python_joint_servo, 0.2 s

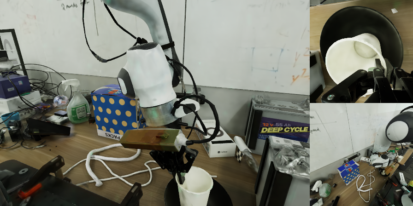R joints 10 35 -11 -136 128 192 -123, 335 -151 109, 0 -26 -96, 9 96 -26, 7. Camera -5 -249 451, 84 41 -35, 43 -90 -2
arm.servo_j([0.176, 0.615, -0.201, -2.377, 2.227, 3.354, -2.143])
arm.gripper.move(0.007)

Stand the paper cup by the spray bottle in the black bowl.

arm.servo_j([0.191, 0.674, -0.216, -2.336, 2.231, 3.358, -2.123])
